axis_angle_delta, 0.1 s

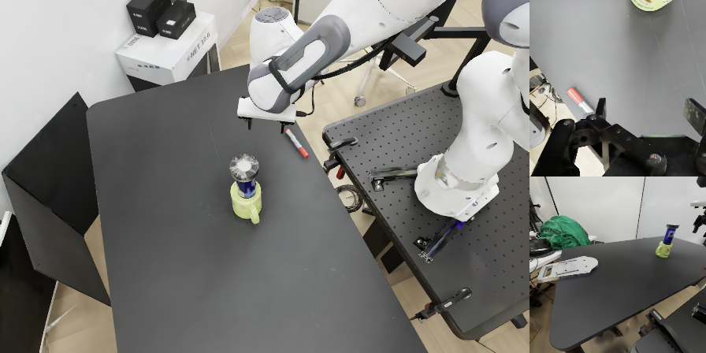R 361 -354 168, 4 1 -100, 85 -53 3, 87. Camera 617 196 894, -22 -48 -85, -91 42 0

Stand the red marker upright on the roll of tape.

position: -3.6 -1.8 -3.1; rotation: -0.10 0.00 1.00 11.5; gripper: 8.7
